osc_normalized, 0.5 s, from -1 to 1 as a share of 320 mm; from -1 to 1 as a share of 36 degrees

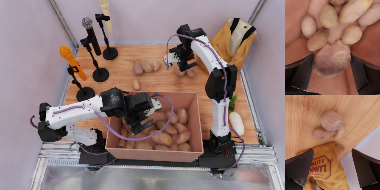R 455 -172 156, 19 12 -98, 87 44 22, 91. L 62 91 209, 16 -29 -94, -89 -46 -1, 81. Camera -200 15 947, 48 6 -88, 3 -100 -5

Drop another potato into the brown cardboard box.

[0.043, 0.020, -0.231, -0.011, -0.008, 0.015, -1.00, 0.000, 0.003, -0.003, 0.010, 0.010, -0.014, -1.00]
